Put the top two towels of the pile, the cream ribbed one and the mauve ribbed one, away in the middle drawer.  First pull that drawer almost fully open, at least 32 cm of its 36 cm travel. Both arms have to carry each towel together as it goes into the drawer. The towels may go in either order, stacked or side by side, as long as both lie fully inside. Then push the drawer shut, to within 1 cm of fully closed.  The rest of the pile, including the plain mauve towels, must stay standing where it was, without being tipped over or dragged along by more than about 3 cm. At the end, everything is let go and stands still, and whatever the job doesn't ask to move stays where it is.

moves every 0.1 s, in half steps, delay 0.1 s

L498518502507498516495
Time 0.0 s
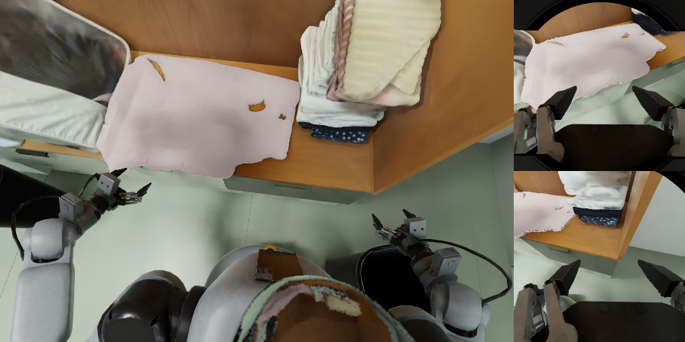C573 R604704289487560579599501516099e585657144 L407705316537558573587504452098e402652174

L498536504512496529495
L510544499514498531491
L508540502516498533493
L506544502514496533491
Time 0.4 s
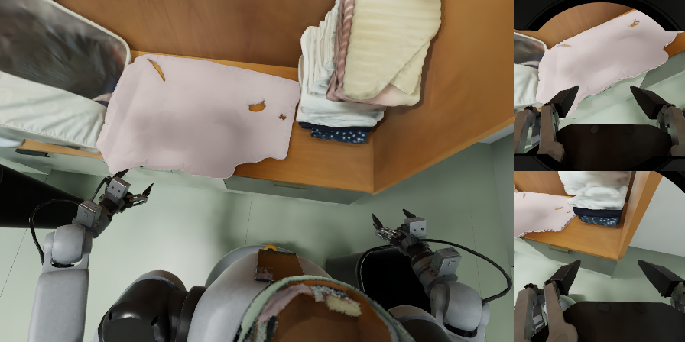C573 R604704289487560579599501516099e585657144 L405712317523557579586526455091e406653171

L508544502514496533494
L508540504516498533491
L508542504514498531494
L506544504514496531491
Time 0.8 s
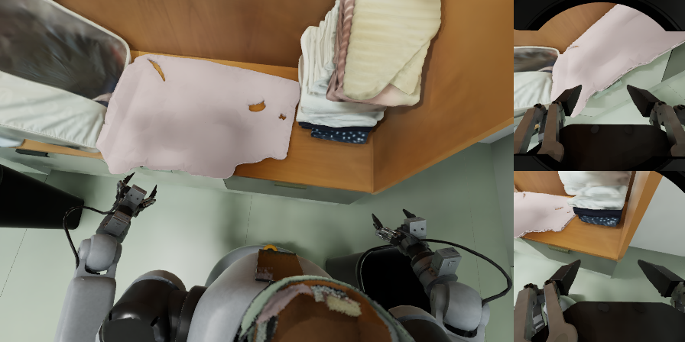C573 R604704289487560579599501516099e585657144 L405720317507552585576552462081e412656168

L502546502514496533494
L502548502514496533491
L502548502514496533494
L502550500514496531491
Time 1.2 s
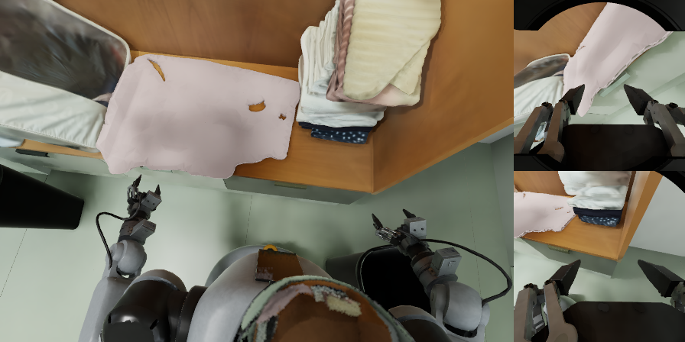C573 R604704289487560579599501516099e585657144 L405728318492542590561574471071e418662168

L500550500514496531493
L498552500514496533491
L500554500512494533494
L498556498512494533491
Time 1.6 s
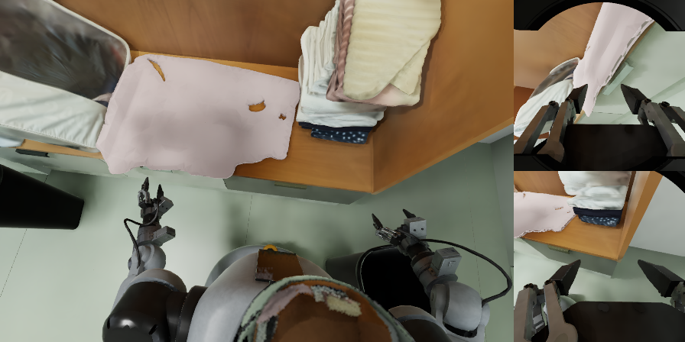C573 R604704289487560579599501516099e585657144 L405736319480528594541589482061e424671171

L498554500514496533494
L496554498512496531491
L498548498508496526494e504534538
L498538498505496522500e496526534
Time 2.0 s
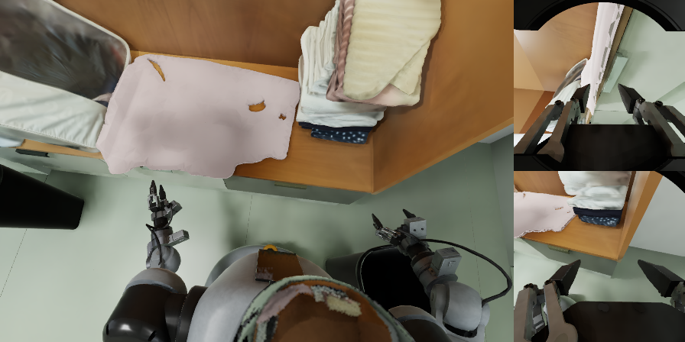C573 R604704289487560579599501516099e585657144 L405744320473513595520598493052e429680177

L500522500503498514500
L500520498503500510494
L500516500505500512494
L500520500503498512500
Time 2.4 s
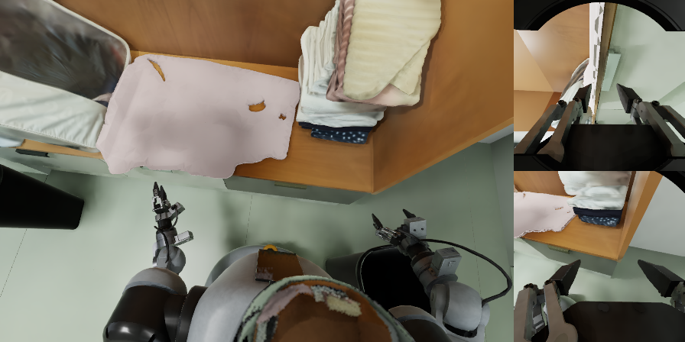C573 R604704289487560579599501516099e585657144 L405748320470506595510599497046e429684182

L500518500503498510500e493512522
L500516500505498510500e489510523
L498518500503498510500
L500516498502500508500
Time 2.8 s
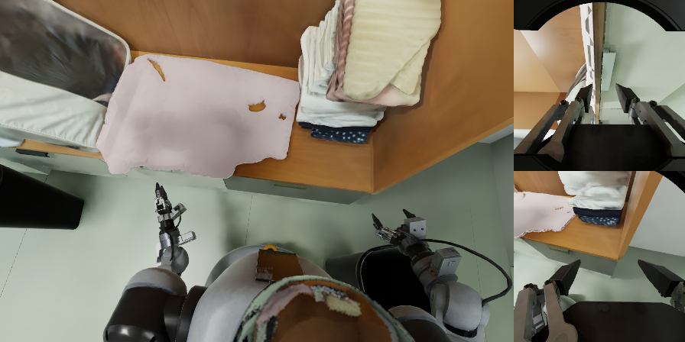C573 R604704289487560579599501516099e585657144 L405751320469501595502600500044e429686186

L500508498
L502506500
L504502502
L504500502
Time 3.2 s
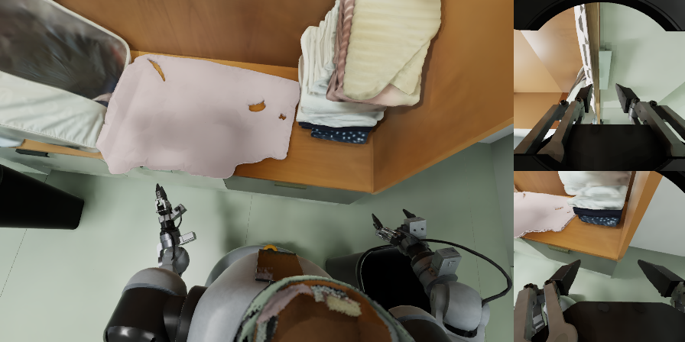C573 R604704289487560579599501516099e585657144 L404752320469499595500600501044e429688187

hold
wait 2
R494496506506498492500 L492502529
R489492511511496483500 L481504555
R484494507507496488500 L481500551
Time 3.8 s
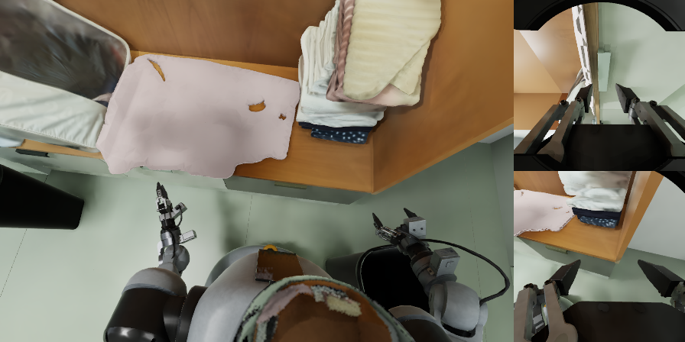C573 R604703290489559580599496516099e584656143 L404753323469499595500600501044e429689189

R482496507509496487500e507474488 L478502543
R485492513513494481500e507472488 L477508549
R477496509511492479500 L477500549
R477490513513492479500 L480502537
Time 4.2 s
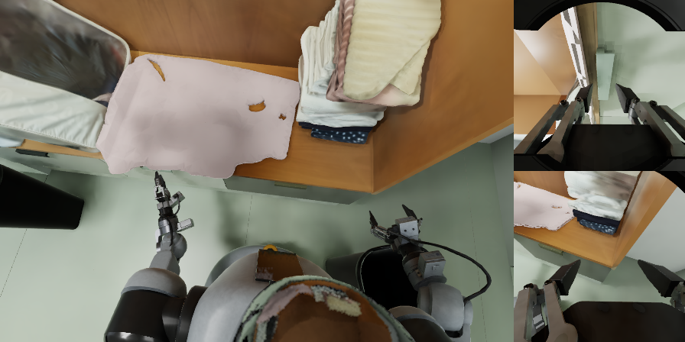C573 R602702292494553584596482519099e584653141 L401753334470499595499600501044e428692197

R477490513515494479500 L485506521
R479492513515494479500 L489504517
R477494513513494479500e512484495 L492504506498498498460
R479494513513494479500e520484497 L494502502498498498460e488496505
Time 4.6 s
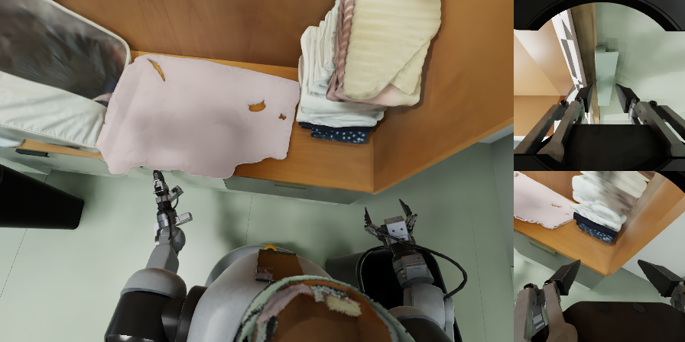C573 R599700296498545589591463520099e582651140 L399753338469499595499600501039e427693201

R475494511513492479500 L496500502500498500467e488496503
R479494511513494479500 L496502500500500500475
R481494511513494481500 L496502500498500500475
R481494513515494481500e512502503 L496502500498500500475
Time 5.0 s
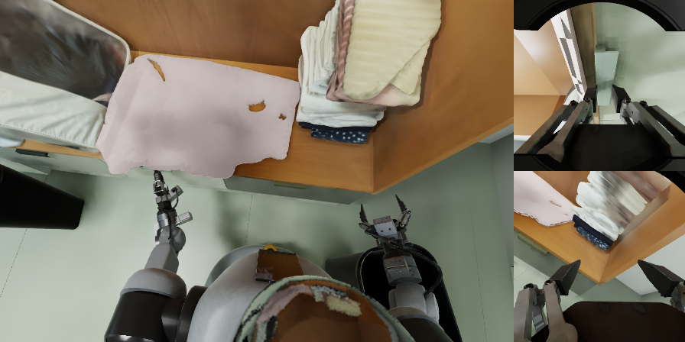C573 R595697298501536593582447520099e584650140 L399753338469499595499600501026e426693201

R483496513515494479500e516504505 L496502500
R479498513513492479500 L496502500
R481494513513494479500 L493502480
R481492515513494479500 L492502460
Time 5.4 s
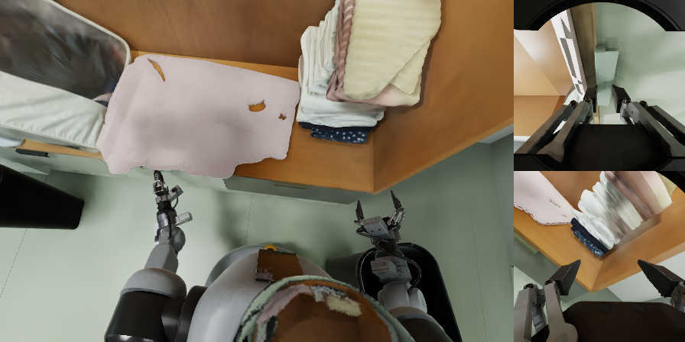C573 R592695301501525597572432517099e585651141 L399753338469499595499600501026e425692201

R483494513513494481500 L488502435
R485496513511496481500 L487502423
R488500509507498488500e514508507 L488502439
R488496509509496489500e516506507 L488502439
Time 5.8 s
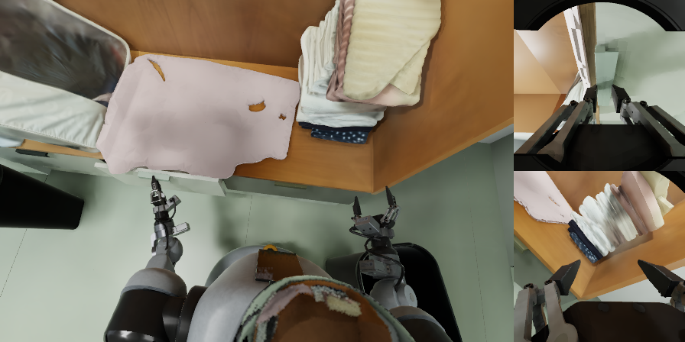C573 R589694304501517599561422512099e585654143 L398753327469499595499600501026e425689194

R488496509509494485500 L488502433
R488498509507496486500 L488500429
R488496509509496485500 L488502427
R487496511511496485500 L488502429
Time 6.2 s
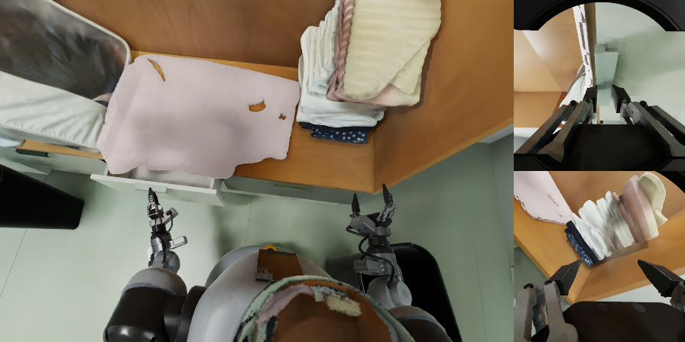C573 R587692305500510599552415509099e587656144 L396753315469499595499600501026e424685187

R488498509509496485500 L488500431
R488496509507496486500 L488500427
R486496509509496485500 L488502427
R489496511509496487500 L488500431
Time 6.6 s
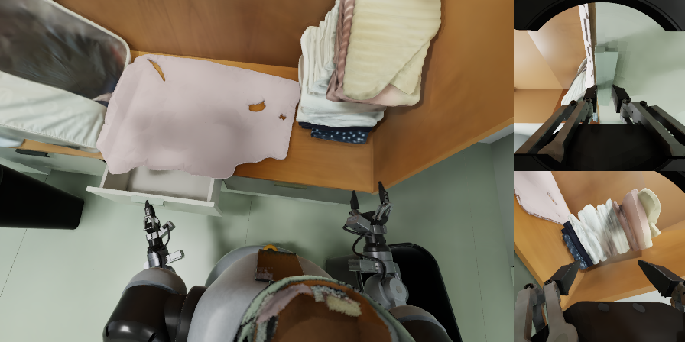C573 R584691307498503600542409504099e587659146 L395753302470499595499600500026e424680180

R488498509509496485500 L488500429
R487494511509494483500 L488500427
R486498509507494488500 L488500431
R489496511509496485500 L488500427
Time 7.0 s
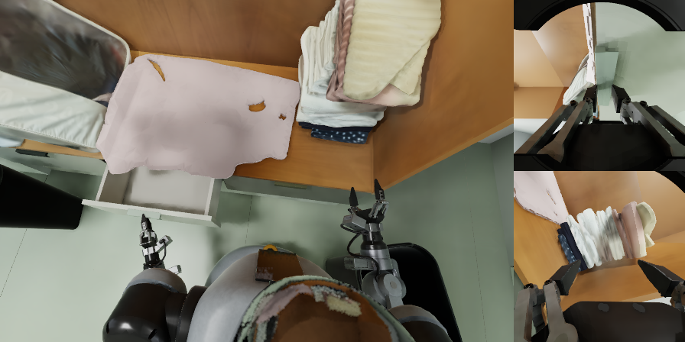C573 R582689309494497600531405499099e588662148 L393753288469499595499600500026e425675175

R487496511511496483500 L488500427
R488496509509496487500 L488500429
R491496511507498488500 L488500427
R489492513509498485500 L488500425
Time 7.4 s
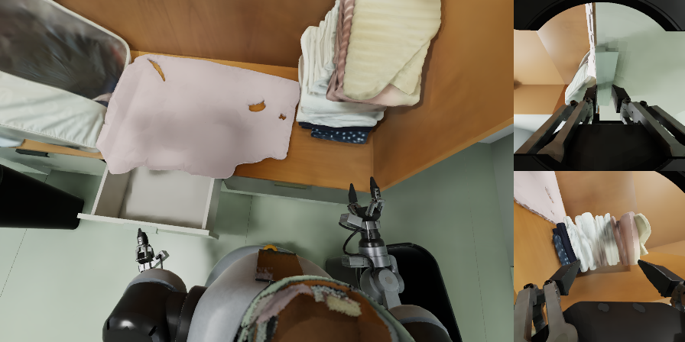C573 R580688311491491599521403493099e590665151 L392753275469499595499600500026e426671170

R489490511507498488500 L488500431
R487486513507500488500 L488500427
R483478517509500485500 L488500425
R487484515506500492500 L489500445
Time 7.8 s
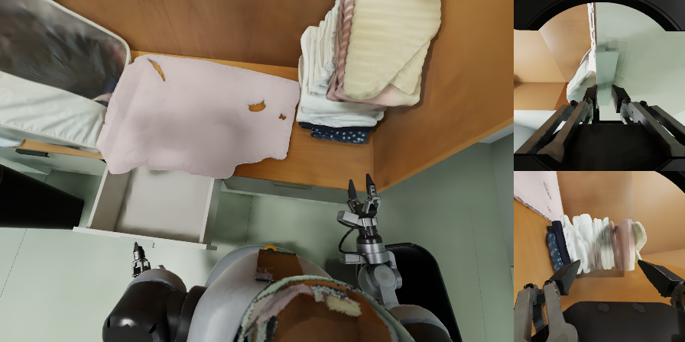C573 R577686313489486598511401487099e590668153 L390753262469499595500600501026e426669168

R487478517506504494500 L489500455
R483470521507506490500 L492500462
R478456527508506492493 L492500466
R478454527508508492493 L492500466
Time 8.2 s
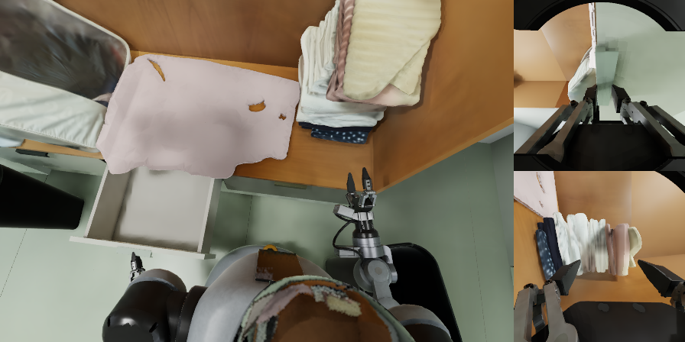C573 R575681317491483598504401483098e588672156 L389753254469499595500600501026e427667166

R476444529506512494488 L493500478500498500527
R476442533504514498492e490530527 L495500490500498500527e516500493
R474430534506516502488e494534534 L496500496500498500523e516502493
R470432534504516502492 L496498498500500500507
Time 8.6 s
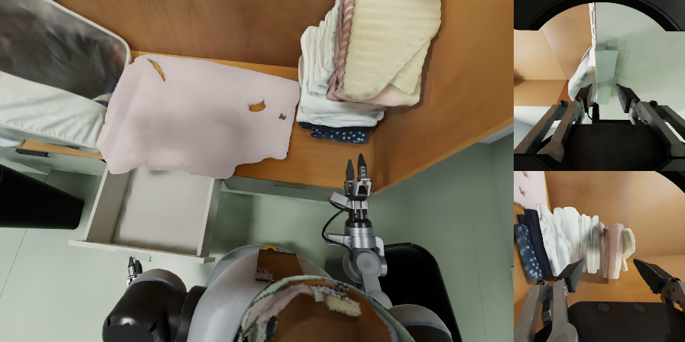C573 R571671324500481598497402481085e584677160 L389754251469499595500600501047e428667165

R477452521502508502495
R481452521502508502492e502526536 L502498492
R485456525502514502493e503532544 L505500482
R477448523504510504495 L507502480
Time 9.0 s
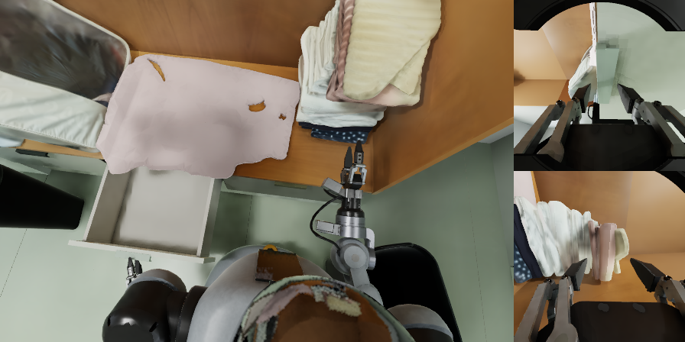C573 R568662329510480598495402481076e582683167 L388753250469499595500600501051e429667165

R485472513 L505502488
R491474511502506502493 L503500490
R493478512500508500493 L505498490e514500493
R489474511500506502495e494518530 L505500488e516500493
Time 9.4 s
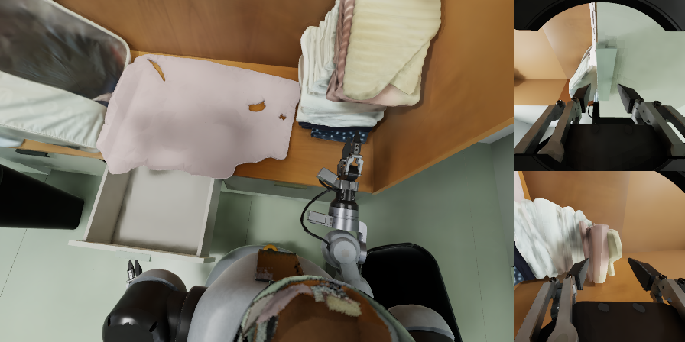C573 R566656332515480597495402480069e580688173 L389753248469499595500600501051e430667165

R492478508e502514526 L499500490
R490480507502502502500 L500500492
R494484506 L502500494
R494488506500504502500 L502500494
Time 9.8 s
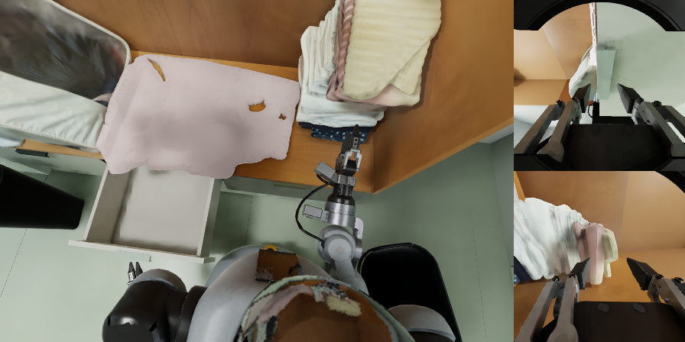C573 R564653334518480596495402480067e578691177 L390753247469499595500600501051e431667164

R496488506 L502498494
R494486506502502502500e497508518 L502498492
R496488504 L502500494
R496494502 L502500496
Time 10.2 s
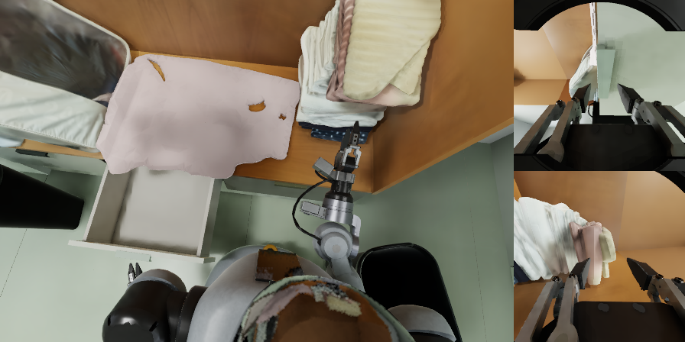C573 R564650335520479596496402480067e576693180 L390753246469499595500600501051e431667164

hold
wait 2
L512454501500512500509
L522408503500522500509
L533398514502526500515
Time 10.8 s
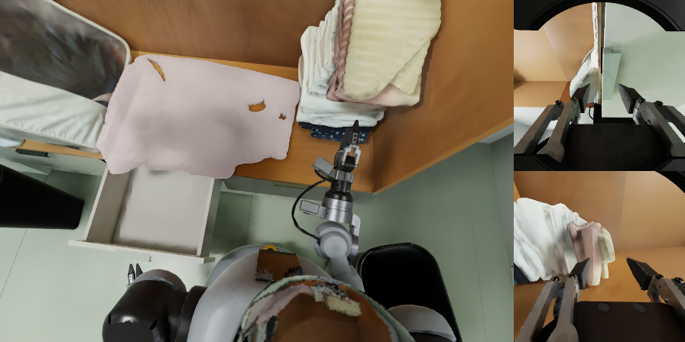C573 R563650335520479596496402480067e576693181 L392748245474500596500600500056e430662162

L548408533504526500511
L557424547506524500512
L559432551506524500507
L561452555506520500508e500480492
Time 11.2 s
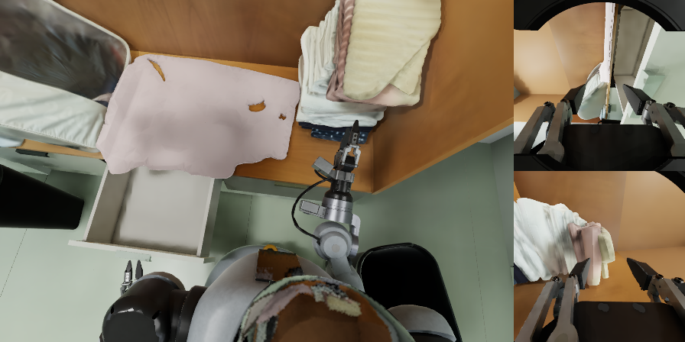C573 R563650335520479596496402480067e576693181 L401731251491498600500600502071e423647157

L557466553506516500505e510494493
L551472549506512498500
L551474551506512500506
L555478553506512500506
